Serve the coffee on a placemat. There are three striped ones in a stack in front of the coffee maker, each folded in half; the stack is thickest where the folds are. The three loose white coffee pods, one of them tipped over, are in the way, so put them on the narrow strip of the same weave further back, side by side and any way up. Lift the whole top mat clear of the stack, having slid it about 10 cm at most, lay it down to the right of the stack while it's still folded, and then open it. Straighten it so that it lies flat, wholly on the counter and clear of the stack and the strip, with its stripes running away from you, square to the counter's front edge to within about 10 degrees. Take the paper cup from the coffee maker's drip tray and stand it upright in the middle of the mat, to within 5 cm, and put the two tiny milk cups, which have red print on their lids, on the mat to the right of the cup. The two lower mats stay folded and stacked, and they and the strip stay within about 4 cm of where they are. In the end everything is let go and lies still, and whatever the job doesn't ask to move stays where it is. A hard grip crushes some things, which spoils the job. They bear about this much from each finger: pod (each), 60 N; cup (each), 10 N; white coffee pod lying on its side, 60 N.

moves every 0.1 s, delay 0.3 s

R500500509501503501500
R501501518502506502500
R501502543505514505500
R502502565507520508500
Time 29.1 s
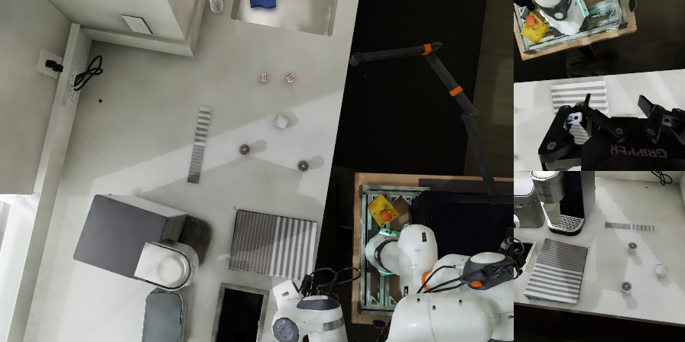C585 R548816177527596503472510405088e640710199

R505501584509526511500
R508500592510528512500
R510499594511530513500
R510499594512530513500
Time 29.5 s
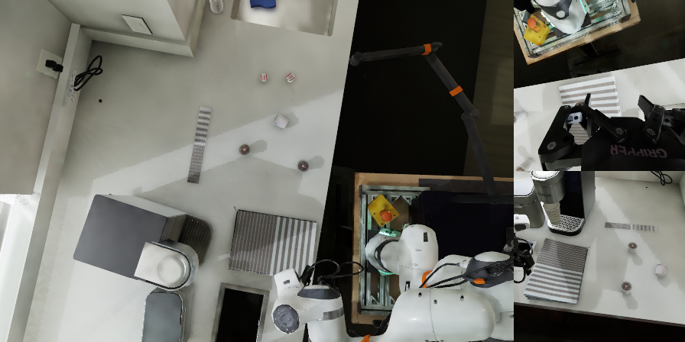C585 R546817191524597503457514411088e643710199

R510500592512531513500
R509500592512531513500
R509504591512531513500
R508508591512531513500
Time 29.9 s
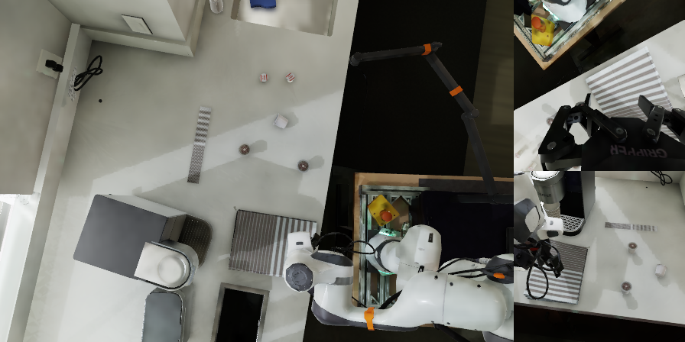C585 R547817220514599508431516429088e649712197

R508516589512532512500
R507523588512532512500
R505531581511530511500
R504536574509528510500
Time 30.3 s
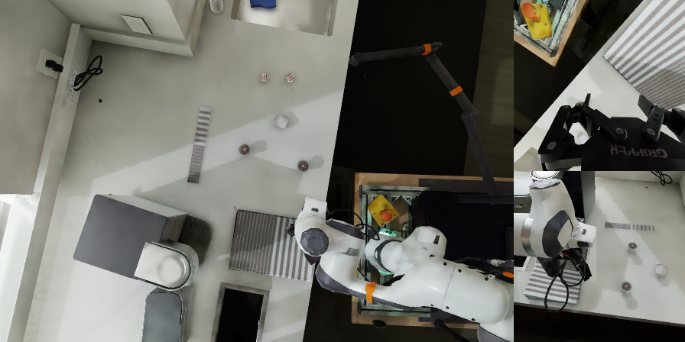C585 R548819248505599516411512455088e648712195

R502535558507523508500
R501531546506519506500
R499525533504515504500
R498519525504511503500
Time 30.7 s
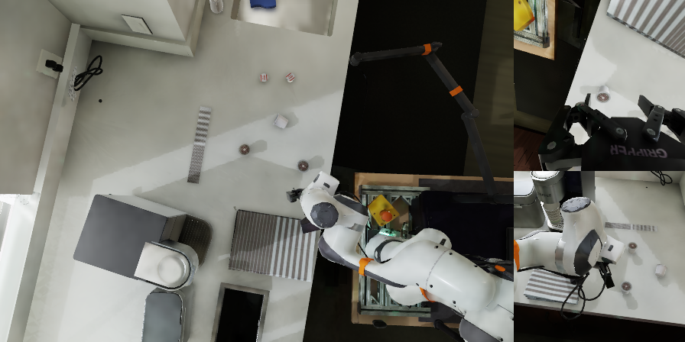C585 R550827270500597525402504483088e640710197

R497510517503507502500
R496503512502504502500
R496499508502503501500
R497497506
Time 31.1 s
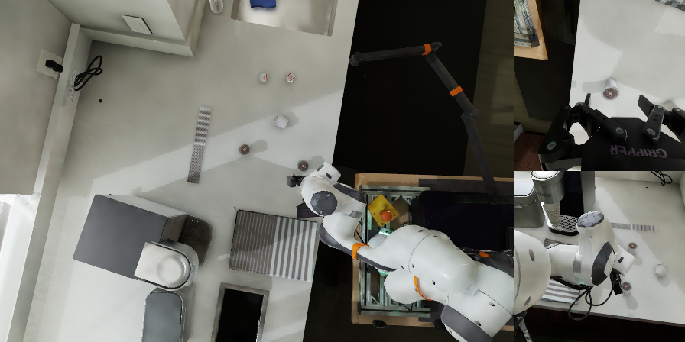C585 R550834278500596528400501495088e632709202

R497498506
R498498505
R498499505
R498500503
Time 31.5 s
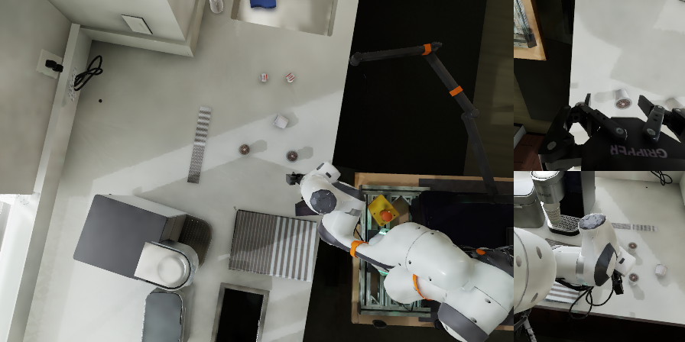C585 R550835279499596529400500497088e631709203

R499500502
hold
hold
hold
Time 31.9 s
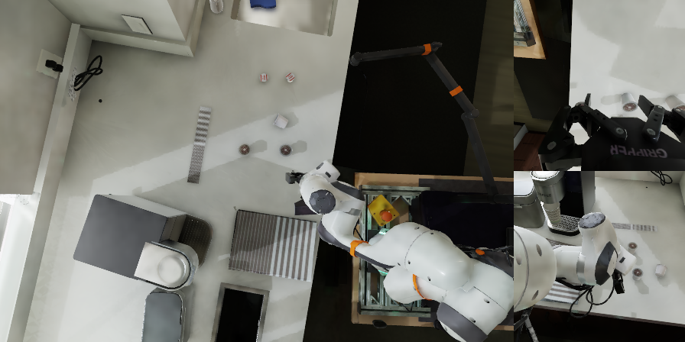C585 R549834280499595530400500498088e631709203

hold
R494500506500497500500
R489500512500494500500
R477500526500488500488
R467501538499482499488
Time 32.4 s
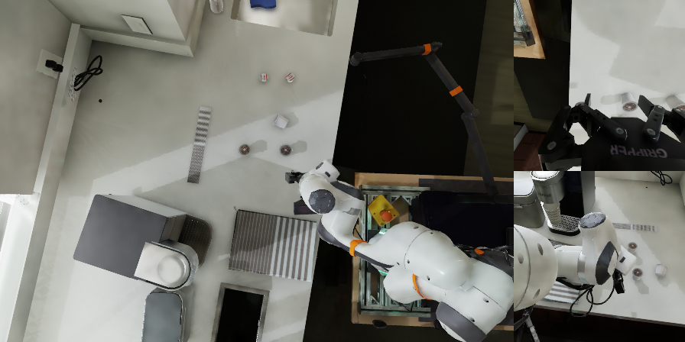C585 R549834280499595530400500498088e629709204

R465503543499480499490
R466505542498481499500
R473506531498486499500
R479505522498489499500
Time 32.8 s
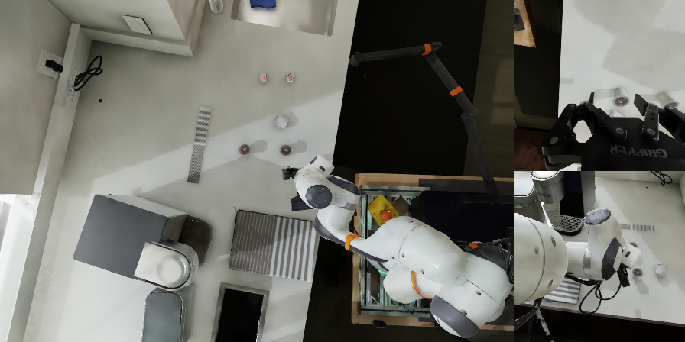C585 R541833288495595531401499485076e625710208

R487503511498493499500
R493501505498495500500
R497500501498496500500
R499499499498497500500
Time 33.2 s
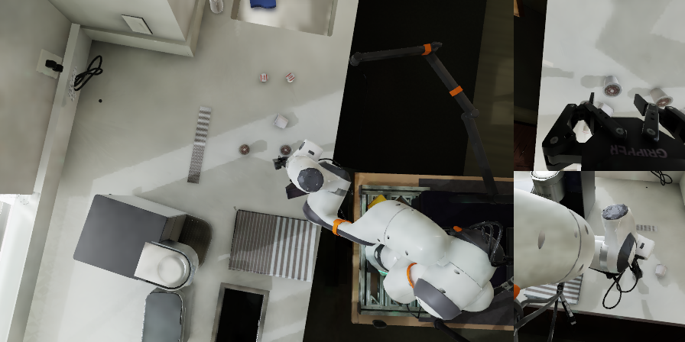C585 R534835296493595530403500475076e618711215

R499499499498497500500
R500499499
hold
hold
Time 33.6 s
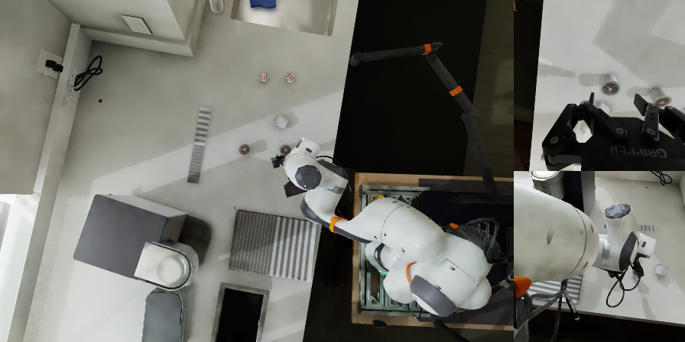C585 R534835296492595530404500474076e617712216

R500499498
R500499498
hold
hold
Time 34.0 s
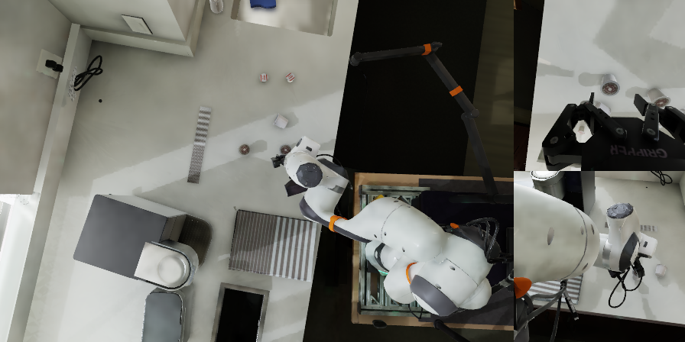C585 R534835296492596528404500472076e617712216

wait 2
R501506502
R501512505
R499526510
R498538514
R495543517
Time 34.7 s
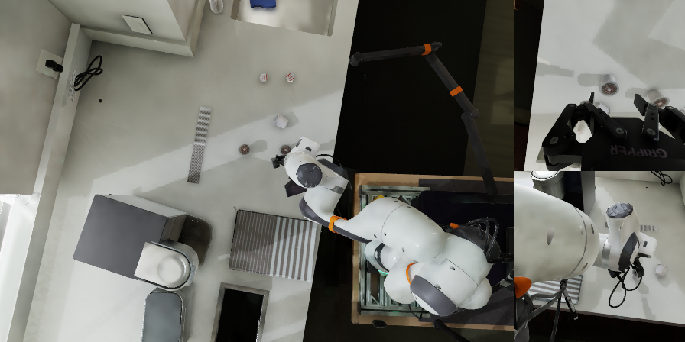C585 R534835296492596528404500472076e616712217

R494543517
R493534515
R493525512
R494515509502502501460
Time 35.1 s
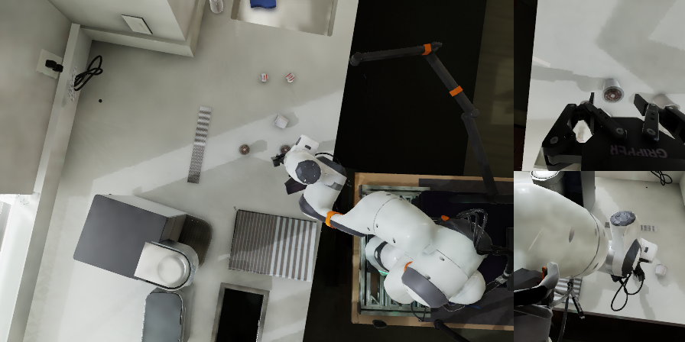C585 R534845299492596527404500471076e612714222

R495508507502502502460
R496504505502502502460
R497502503502502502460
R497502502502502501460
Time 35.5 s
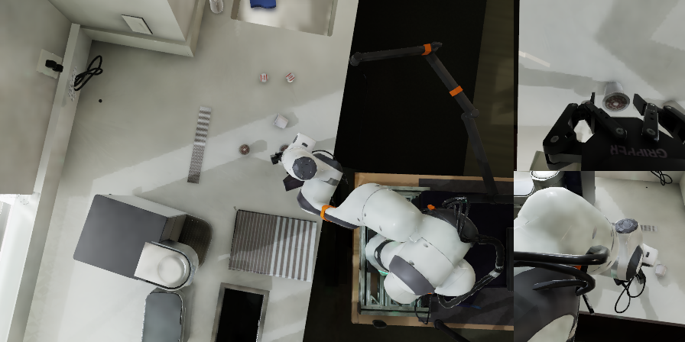C585 R533850301493596527404501470063e607716226

R498503502502502501460
R498495501501501501460
R499487501501501501460
R494466501500500501490
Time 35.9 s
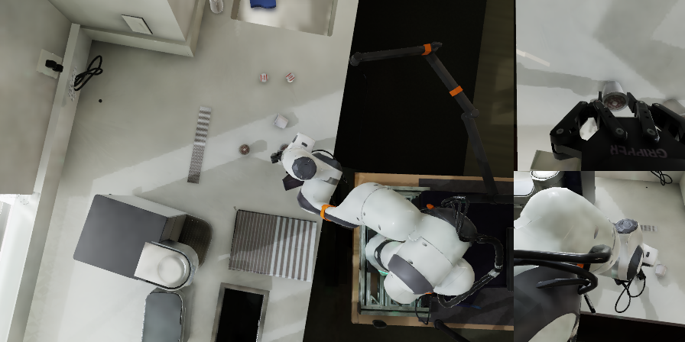C585 R533850302492596528404501471050e607716226

R490445500500499501490
R470442497499495500490
R451446494499491499490
R433465492498487498490
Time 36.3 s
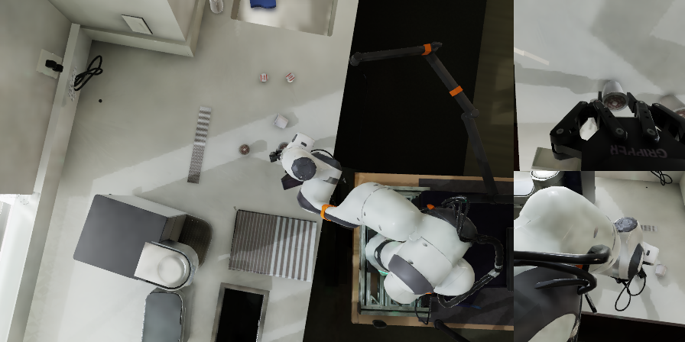C585 R530846303491595529404499472050e608716225

R421483492498486498490
R415497495497485497490
R411506499497485497490
R409508501497484497490
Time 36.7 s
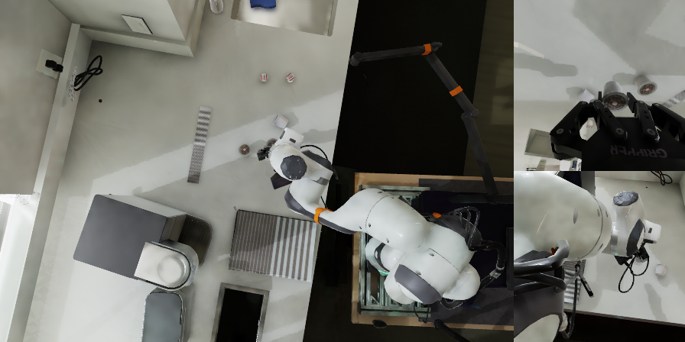C585 R514830302487594530407499464050e606716224

R407507503497484497490
R407505502497484497490
R406504502497485498490
R408506502496485498490
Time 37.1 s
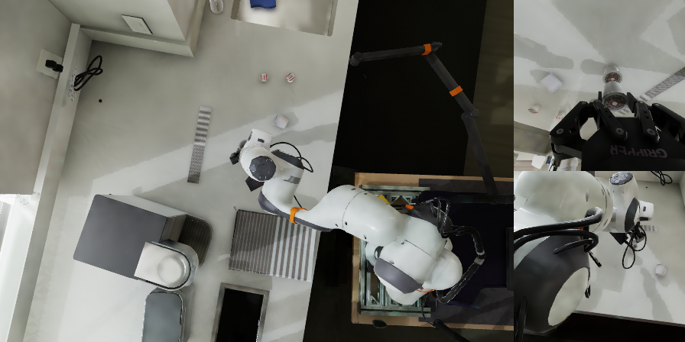C585 R489831301484594529413500451050e594723229

R410509501496485498490
R425523501496487498490
R440535501497490499490
R461543501497493499490
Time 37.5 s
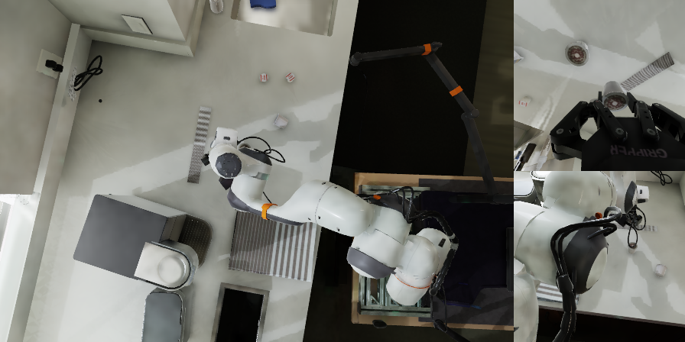C585 R464831301481595526420501440050e580736235

R477544500497495499490
R487532500497496499490
R491520500498497500490
R492507499498497501490
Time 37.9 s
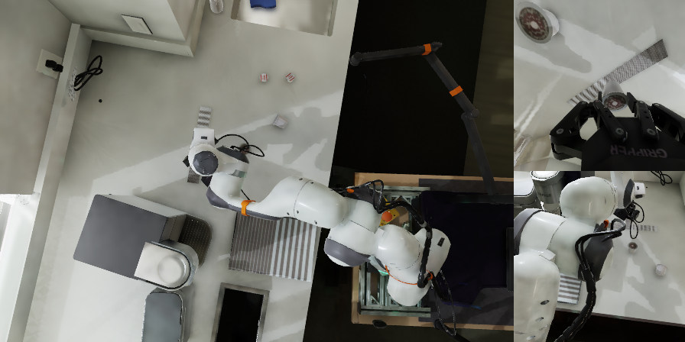C585 R451843301481595524424501435050e570749238

R494500498499497501490
R495497497499497501490
R496497497499497500490
R496498497499497500490
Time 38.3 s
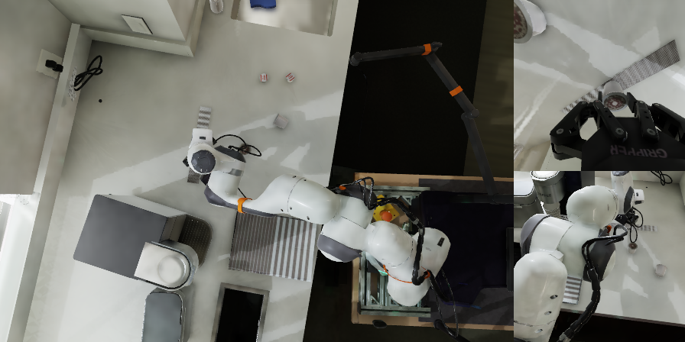C585 R450849302481595523424501435050e568754240

R496498496499497500490
R497499496
R498500497
hold
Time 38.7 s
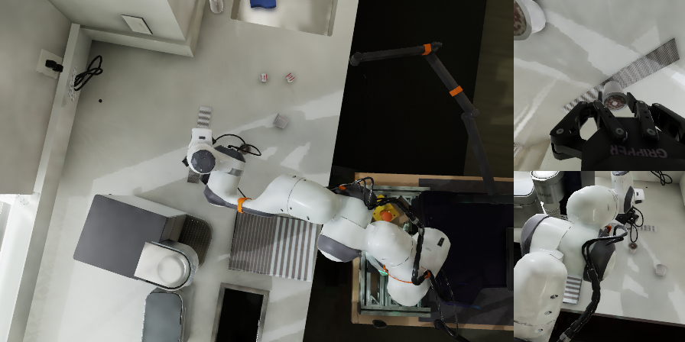C585 R449848302480595523425501434050e568755240

hold
hold
hold
hold
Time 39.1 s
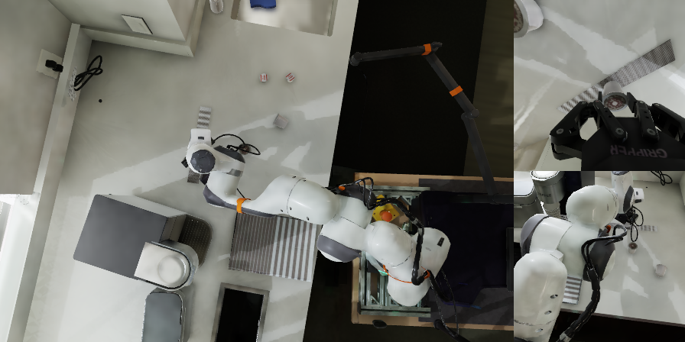C585 R449848301480595522426500432050e567755240

hold
hold
hold
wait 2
R501502500
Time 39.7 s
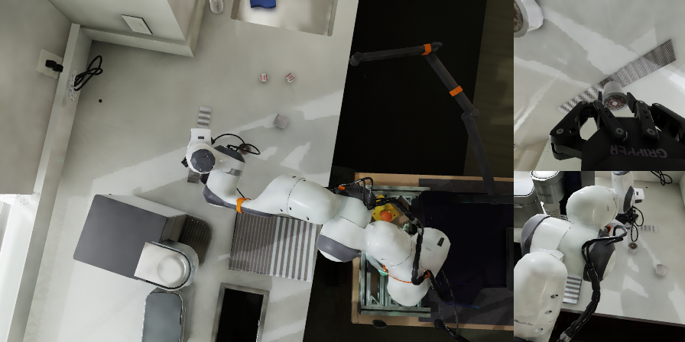C585 R449848301480595522426500433050e567755240

R501504501
R501506502
R501507503
R500506502500500500527
R499504502500500501527
R498502501500500501527
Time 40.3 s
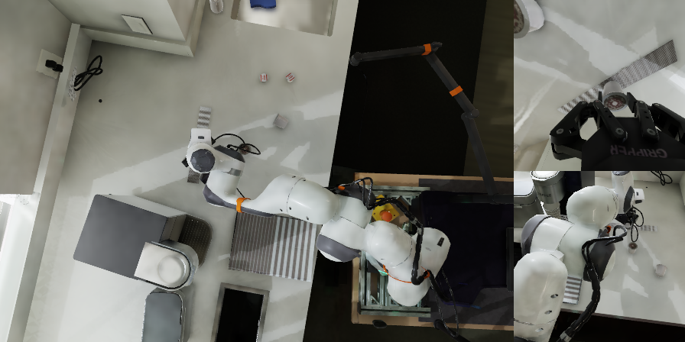C585 R449849301481596522426501433050e567755240

R498500501500500501519
R499492499500500501510
R501484497
R514467495500504501500
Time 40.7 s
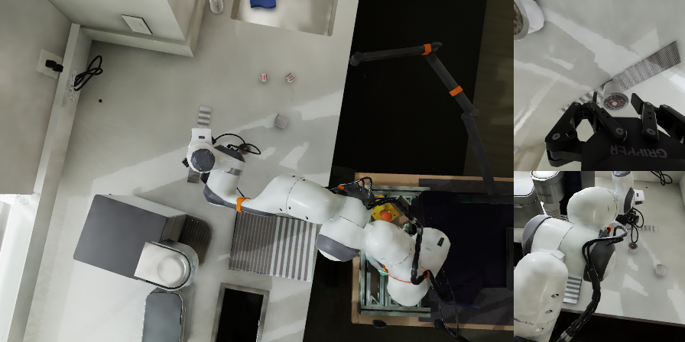C585 R450850302481596522426501433076e567756240

R527452493500507500500
R554458501501520500500
R579471509502532499500
R597488514503540499500
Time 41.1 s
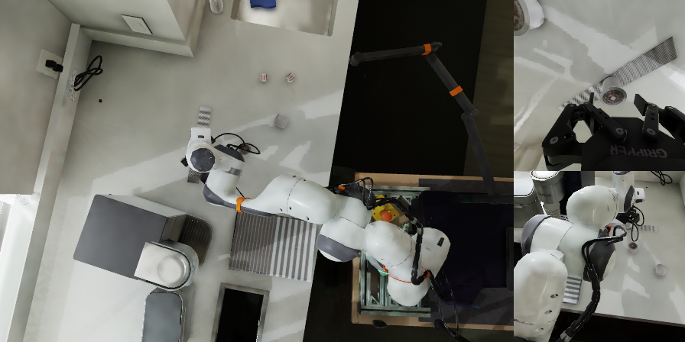C585 R449844302479595523425500434077e569752239

R605498516504544499500
R605502516505545500500
R603502515505544501500
R600501514506544502500
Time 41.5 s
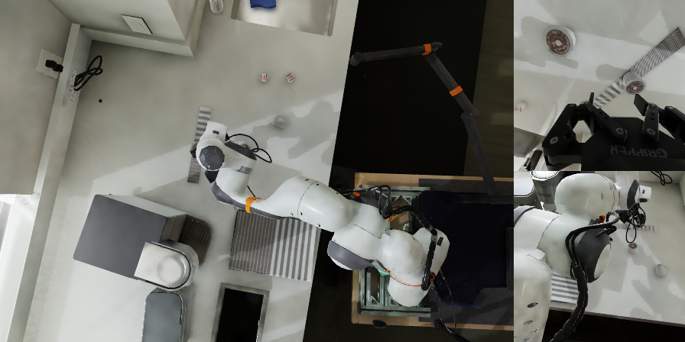C585 R469837310490595530407502462077e575741235

R598500513506543502500
R591499510506540502500
R584500507505537502500
R569499502504530501500
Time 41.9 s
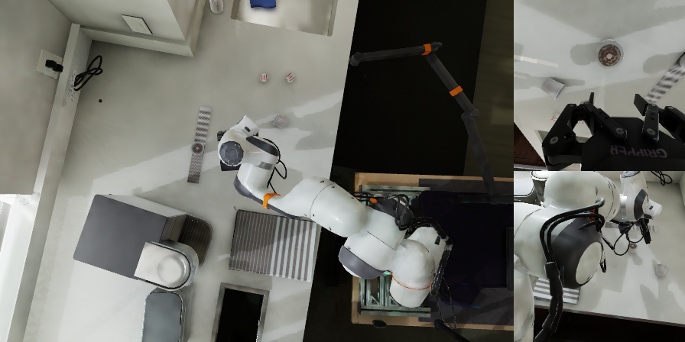C585 R496838320506593536400504506077e582733232

R556499499503525501500
R543499496503519501500
R536499495503516500500
R526500492502510500500
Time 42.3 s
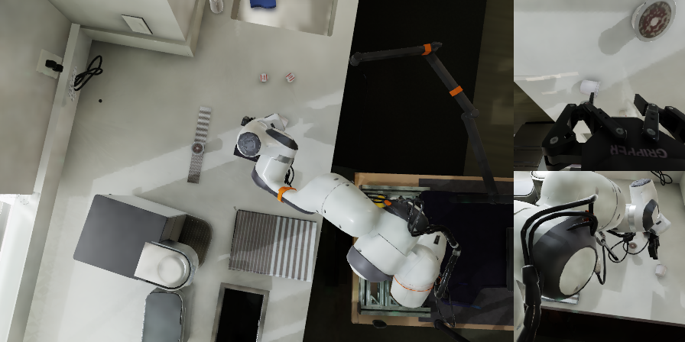C585 R516838326517592536408502539077e586728230

R518499490501506500500
R512499489501503500500
R510499489
R509499489
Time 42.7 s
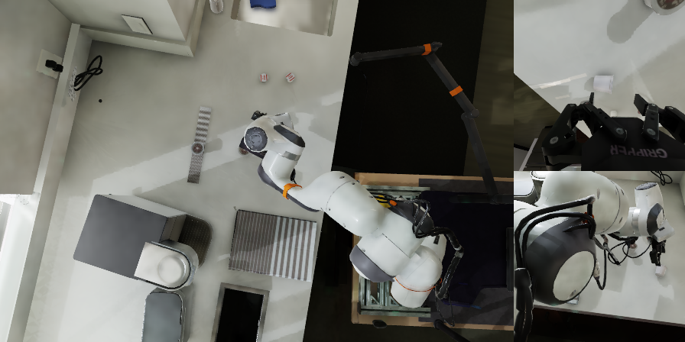C585 R523838328520592535413501549077e587727230

R509499489
R508499490
R506499492
R503499495
